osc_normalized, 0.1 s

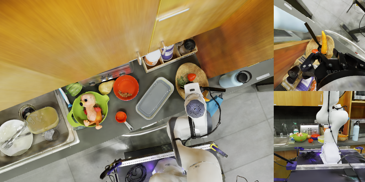R 370 -204 133, 13 -23 -96, -67 69 -26, 56. Camera 406 91 1446, 4 -1 -100, -22 -98 0

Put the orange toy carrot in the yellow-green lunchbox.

[0.000, 0.000, 0.000, -0.001, -0.006, 0.004, -0.28]
